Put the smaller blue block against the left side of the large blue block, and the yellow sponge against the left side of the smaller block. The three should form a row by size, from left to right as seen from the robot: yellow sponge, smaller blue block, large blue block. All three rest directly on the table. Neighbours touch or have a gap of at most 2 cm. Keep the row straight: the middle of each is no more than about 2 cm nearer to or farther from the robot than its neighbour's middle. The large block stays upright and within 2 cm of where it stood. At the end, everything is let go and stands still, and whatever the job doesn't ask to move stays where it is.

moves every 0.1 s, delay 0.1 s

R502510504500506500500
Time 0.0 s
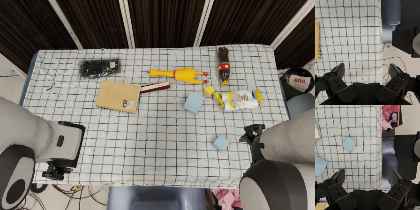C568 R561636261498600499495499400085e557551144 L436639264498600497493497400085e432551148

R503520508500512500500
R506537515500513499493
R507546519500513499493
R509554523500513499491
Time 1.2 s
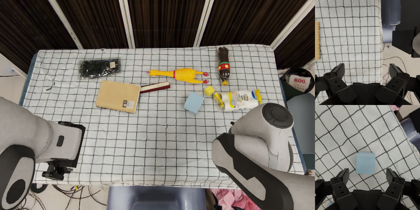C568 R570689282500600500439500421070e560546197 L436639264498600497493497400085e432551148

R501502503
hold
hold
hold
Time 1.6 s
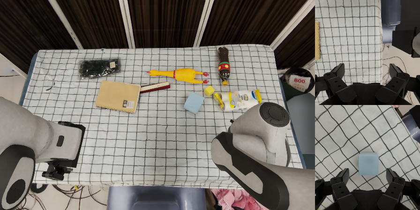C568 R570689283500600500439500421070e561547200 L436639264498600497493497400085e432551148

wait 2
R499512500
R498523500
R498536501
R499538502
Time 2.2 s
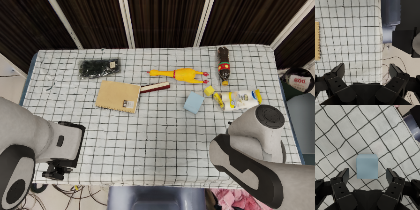C568 R569697282501600499439500421070e562549206 L436639264498600497493497400085e432551148

R500529503
R501519503
R501507502501500500460
R500503501501500500460
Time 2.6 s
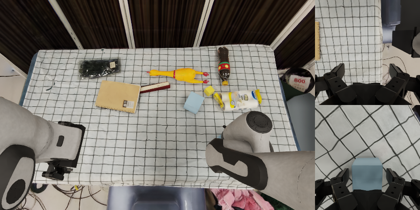C568 R569706282500600499438500421067e563553215 L436639264498600497493497400085e432551148

R500501501500500500460
R500501501500500500460
R500501501500500500460
R500501500500500500460
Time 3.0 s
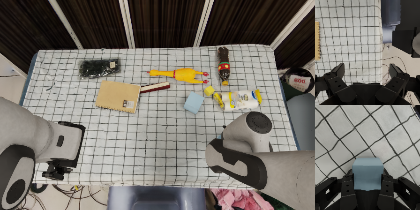C568 R569706283500600500438500421040e563553215 L436639264498600497493497400085e432551148

R500501500500500500460
R500500500500500500460
R500489501
R500477501
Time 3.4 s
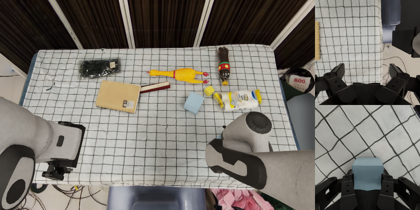C568 R569706283500600500438500421040e563552212 L436639264498600497493497400085e432551148

R499457501500498500490
R497447500500495500490
R483450513500491500490
R471459526499487501490
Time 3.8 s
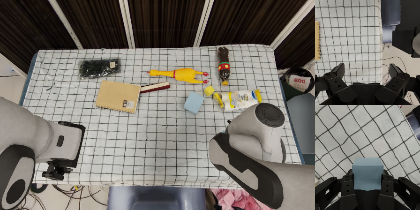C568 R568686285501600501445501417040e560548203 L436639264498600497493497400085e432551148

R458482541499486501490
R458497545499487500490
R459507546499487500490
R458504547499486500490
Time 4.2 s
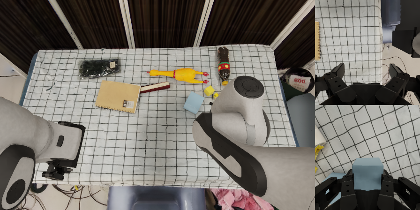C568 R549683303500600500463500407040e557550208 L436639264498600497493497400085e432551148

R458499548499486500490
R458501547499487499490
R461503543500487499490
R465502539500486499490
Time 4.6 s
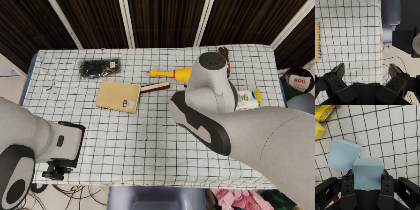C568 R530684322500600500483500401040e554558223 L436639264498600497493497400085e432551148

R476499528499486500490
R483499522499487500490
R494499511500493500490
R499499503
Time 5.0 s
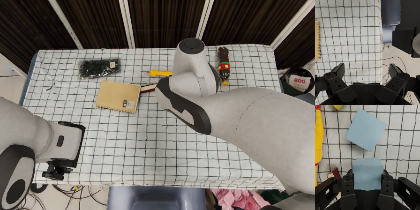C568 R522684332500600500500500400040e552564231 L436639264498600497493497400085e432551148

R502498498
R502498499
R501498499
hold
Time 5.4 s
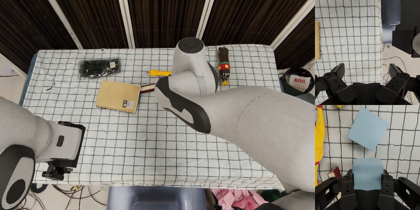C568 R522684331500600500500500400040e552564231 L436639264498600497493497400085e432551148

hold
hold
hold
R501510500
R501520500
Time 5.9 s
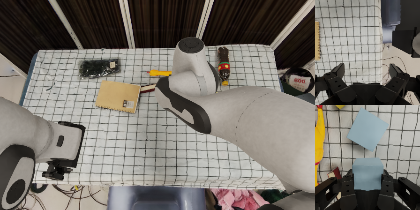C568 R522684331500600500500500400040e552565233 L436639264498600497493497400085e432551148

R502534502
R503540503
R503537503
R502531503
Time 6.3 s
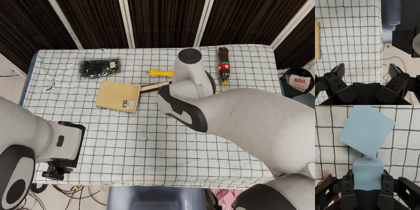C568 R524700331500600500500500400040e552570237 L436639264498600497493497400085e432551148

R502520503
R502513502
R501506502500500499526
R500503502500500499526
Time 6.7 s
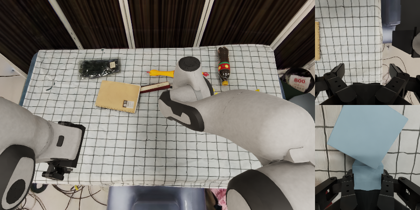C568 R524706331500600500500500400040e552573241 L436639264498600497493497400085e432551148

R499502502500500500526
R500501501500500500519
R501501501500500500509
hold
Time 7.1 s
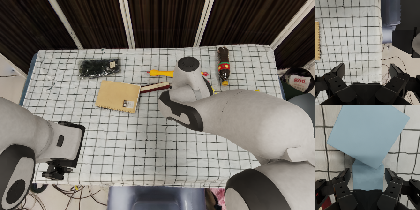C568 R524706331500600500500500400066e552573241 L436639264498600497493497400085e432551148

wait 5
R500492500
R500484500
R500471499
R499465498
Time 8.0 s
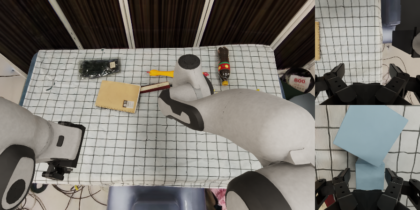C568 R524700332500600500500500400066e552571238 L436639264498600497493497400085e432551148

R507461501500504500500
R515459504500507500500
R532475511500516500494
R541492516499523500494
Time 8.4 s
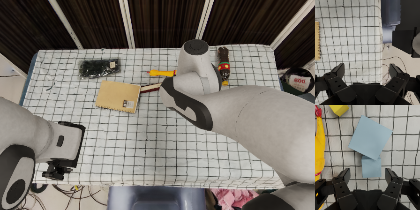C568 R530684334500600501487501401064e554566234 L436639264498600497493497400085e432551148

R546510519499524500494
R544512521500524500500
R541508520500524500500
R541507519500524500500
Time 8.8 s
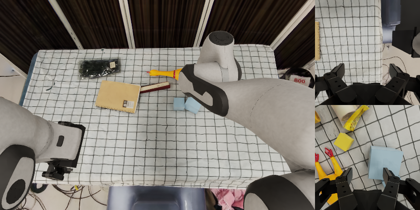C568 R550689343500600500452500412058e557570238 L436639264498600497493497400085e432551148

R536508516499524500500
R530508514500524500500
R520505510500524500500
R516503507500524500500
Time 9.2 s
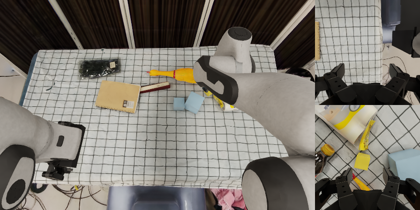C568 R564692349500600500421500439058e559575242 L436639264498600497493497400085e432551148

R507501503499513500500
hold
hold
hold
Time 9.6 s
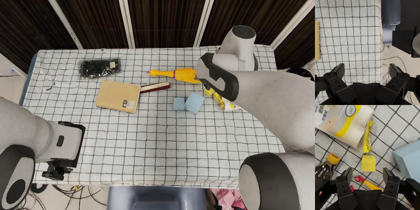C568 R565692350500600500417500444058e559576243 L436639264498600497493497400085e432551148

hold
hold
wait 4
R500511500500501500500
R499522500500502500500
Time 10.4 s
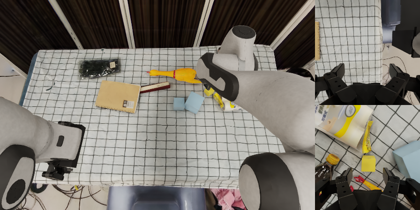C568 R565693349500600499416499445058e559577244 L436639264498600497493497400085e432551148

R499535501501503500500
R499538502501503500500
R499528502
R499518502
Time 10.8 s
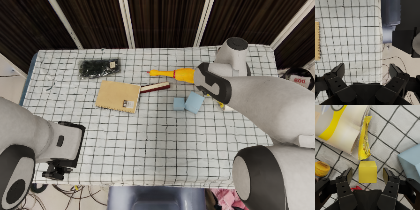C568 R565707349500600499415499448058e559582247 L436639264498600497493497400085e432551148

R500506503500500500460
R500502502500500500460
R500500502500500499460
R500501500500500499460
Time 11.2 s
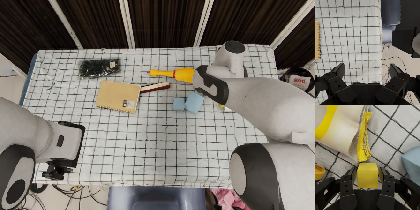C568 R564709349500600499414500448035e559584249 L436639264498600497493497400085e432551148

R500501500500500500465
R501501500500500500468
R501500501500500500469
R500500501500500500469
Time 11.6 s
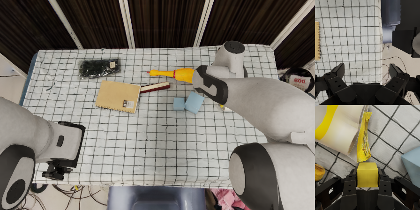C568 R565709349500600499414500448031e559584248 L436639264498600497493497400085e432551148

R500490501
R500481500
R500464499500496500490
R499455498500492500490
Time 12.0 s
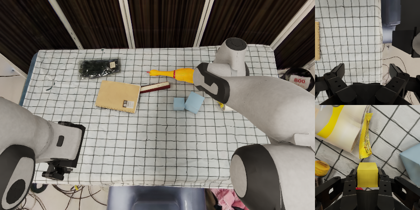C568 R564701350500600500416500446031e559580246 L436639264498600497493497400085e432551148

R487452493500486500490
R475454489500481500490
R457473483500479500490
R449490481500479500490
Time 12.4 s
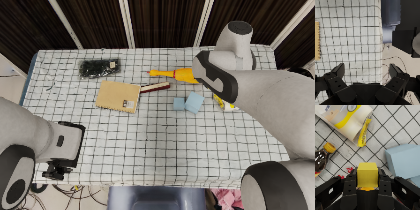C568 R554683347500600500433500426031e557571239 L436639264498600497493497400085e432551148

R445504480500479500490
R447504482500479499490
R449501481500480499490
R448501481501480500490
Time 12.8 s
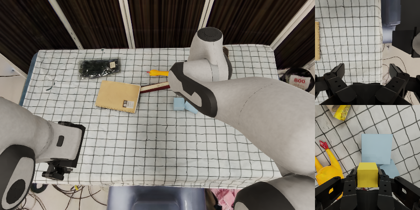C568 R531684338501600499459500409031e551567235 L436639264498600497493497400085e432551148

R453503483501479501490
R460503485500479500490
R472501491500479500490
R479500493500479500490
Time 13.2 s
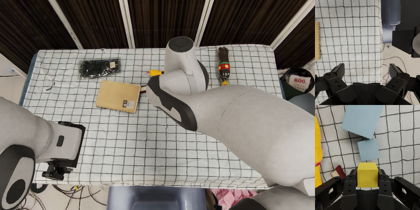C568 R512685332500600500491500400031e547566233 L436639264498600497493497400085e432551148

R491500497500489500490
hold
R502500501
hold
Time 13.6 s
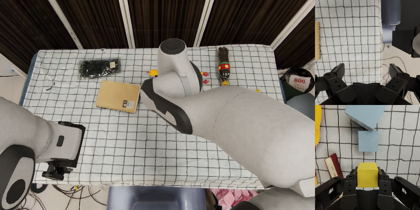C568 R510685331500600500500500400031e547566233 L436639264498600497493497400085e432551148

hold
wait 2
R502510499
R502521499
R503535499
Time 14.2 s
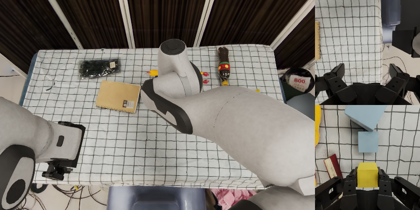C568 R511689331500600499500499400031e547568235 L436639264498600497493497400085e432551148

R504540500
R505536500
R504531501
R502520501
